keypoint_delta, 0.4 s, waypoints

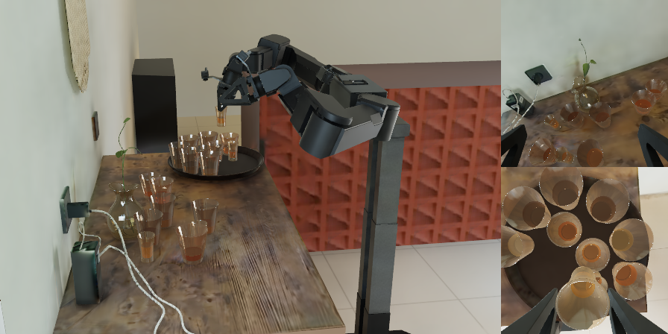R -106 522 2063, -35 94 -3, -4 2 100, 44. L -70 379 1564, -93 36 -10, 1 30 95, 99. Camera 737, 0 34 94, 100 0 0

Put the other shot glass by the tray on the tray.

R581534563501502510499500491
